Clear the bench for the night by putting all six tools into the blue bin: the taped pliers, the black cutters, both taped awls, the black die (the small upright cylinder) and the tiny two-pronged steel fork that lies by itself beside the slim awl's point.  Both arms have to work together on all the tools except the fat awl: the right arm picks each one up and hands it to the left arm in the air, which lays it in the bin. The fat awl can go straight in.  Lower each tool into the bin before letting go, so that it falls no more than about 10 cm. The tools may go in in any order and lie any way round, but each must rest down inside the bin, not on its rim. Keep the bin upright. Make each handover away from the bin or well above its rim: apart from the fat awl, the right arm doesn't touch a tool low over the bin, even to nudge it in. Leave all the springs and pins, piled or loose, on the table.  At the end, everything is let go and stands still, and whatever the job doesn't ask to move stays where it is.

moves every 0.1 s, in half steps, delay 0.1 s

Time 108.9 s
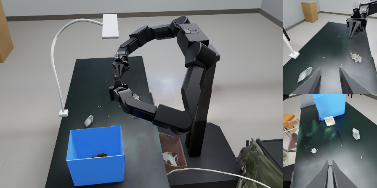C534 R468713608494545411402516515008e507675717 L464696553463531588592496540032e549695481

R488476477481492508500 L504514555512514505500
R488476479481494508500 L506510559514516505500
R488478481481494506500 L504514559514516503500
R490476479481494506500 L502516561514516503500
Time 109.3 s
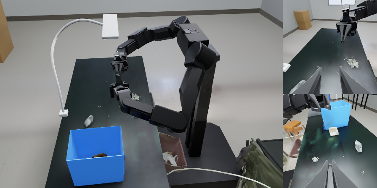C534 R467707603498532405401512506008e505678714 L466697563472523593596499529032e545700486

R488476477481494506500e492526479 L500516560514514503500
R490476477479492506500e492526477 L496514560514514501500
R488478479479494506500 L496512558514514501500
R487488489489498505500 L492510537508506499500
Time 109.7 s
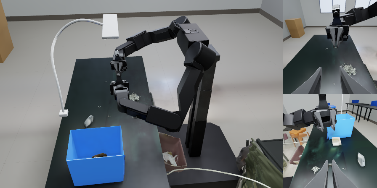C534 R467702598504518402400507497008e503681710 L468699574482514597598500518032e540706494

R489486493492498503500 L491508533508504499500
R493486491490496503500 L495510532508506501500e484524537
R489484487489498505500 L492510535508506499500
R491488489492498503500 L491506527508504499500
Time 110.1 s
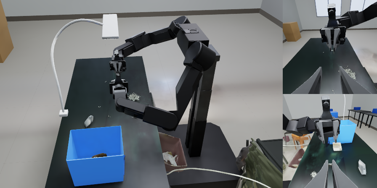C534 R467700596507512401400504494008e502683707 L468700581487509599599501513032e536709499

R492490495494498501500 L492510517
R490492495494500501500 L492508517504500498500
R490490495494500503500 L494504521506502501500
R493490493494500503500 L494504519506502501500
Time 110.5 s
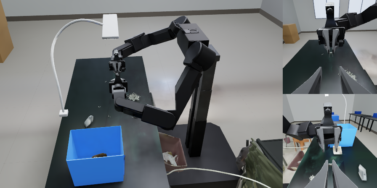C534 R466698594509507401400502492008e501684705 L467701584489507599599501511032e535711503

R492490495494500501500 L492506519506502499500
R494492497 L494504516506502499500
R494496499 L493504511
R494498499 L493502505
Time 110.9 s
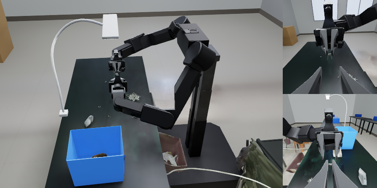C534 R466697593510505401400501490008e500684704 L467701587491504600600501509032e534713505

R496498502 L494502503
R496498502 L496500504
L496500504
L496500504
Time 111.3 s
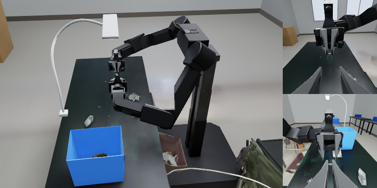C534 R466697593509504401400501491008e500685704 L467701587491503600600501509032e533713506

hold
hold
hold
hold
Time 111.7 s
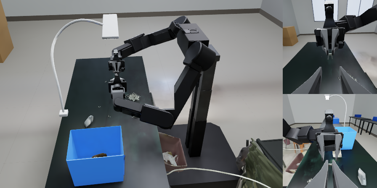C534 R466697593509504400400501491008e500685704 L466702587491503600600500509032e533713507

L499502512
L498504522
L499502530
L499500526
L500502520
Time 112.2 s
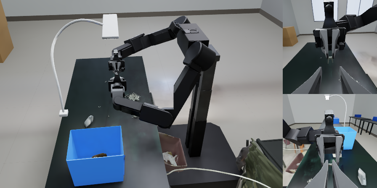C534 R466697593509504400400501491008e500685704 L466702591491503600600501509032e532714509

L502502518
L502502518
L502502518
L502502518
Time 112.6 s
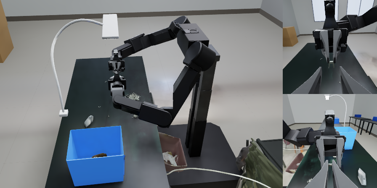C534 R466697593509504400400501491008e500685704 L465702594491503600600500509032e531715512

L504502517
L505502511
L506502505
L506502503
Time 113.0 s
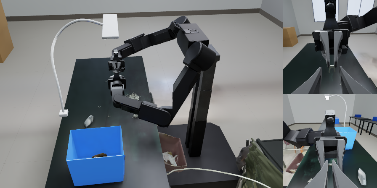C534 R466697593509504400400501491008e500685704 L465702596490502600600500510032e531716513

L506502503
L506502503
L506502503
L506502503
L504502502
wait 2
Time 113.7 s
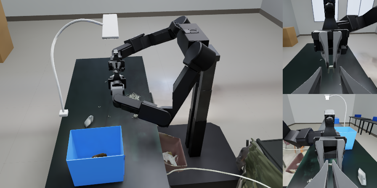C534 R466697593509504400400501491008e500685704 L465702596491503600600501509032e531716513

hold
L500500500500500500495
L500502500500500498495
L500500500500500498495
L500500498500500500495
L500500498500500500495
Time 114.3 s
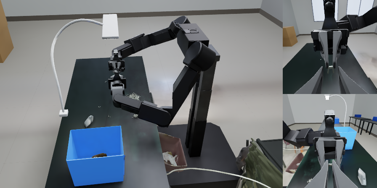C534 R466697593509504400400501491008e500685704 L465702597491503600600500509026e530716513

L498500498500500500495
L500500498500500500495
L498500498500500500495
L500500500500500500495
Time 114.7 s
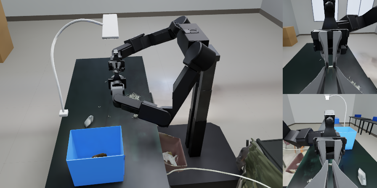C534 R466697593509504400400501491008e500685704 L465702597491503600600500509017e530716513

L498500500500500500495
L500502500500500500495
L498502498500500500495
L500500498500500500495
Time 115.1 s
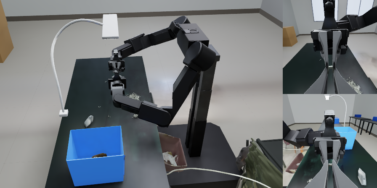C534 R466697593509504400400501491008e500685704 L465702597491503600600500509010e530716513

L500500500500500500495
L500500500500500500495
L500500500500500500495
L500500500500500500508
hold
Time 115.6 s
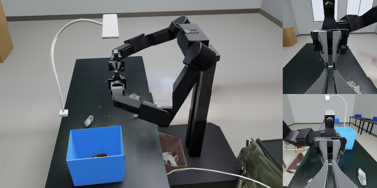C534 R466697593509504401400501491008e500685704 L465702597491503600600500509010e530716513

hold
hold
R500500500500498500525
R500500500498498500525
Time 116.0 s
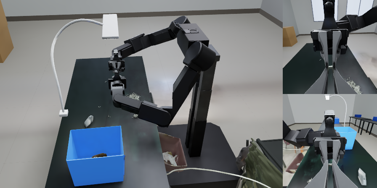C534 R466697593509504401400501491012e500685704 L465702597491503600600500509010e530716513

R496500500500500500516
hold
R502498496
R502496496
